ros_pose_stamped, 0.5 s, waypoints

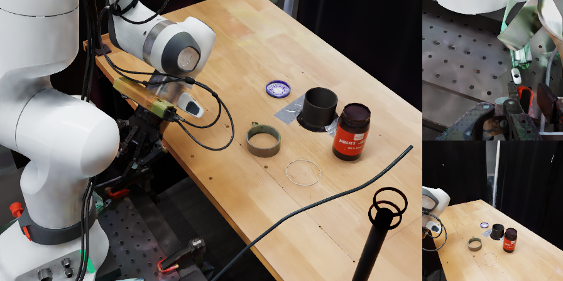R 157 127 67, -70 -24 -67, -35 93 3, 26. Camera -93 -676 973, 35 61 -71, 87 -49 1
pose: {position: {x: 0.1570, y: 0.1271, z: 0.0668}, orientation: {x: 0.172, y: -0.898, z: 0.058, w: 0.402}}
gripper: {position: 0.0265}

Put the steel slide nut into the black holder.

pose: {position: {x: 0.1574, y: 0.1327, z: 0.0656}, orientation: {x: 0.157, y: -0.905, z: 0.065, w: 0.390}}
gripper: {position: 0.0273}
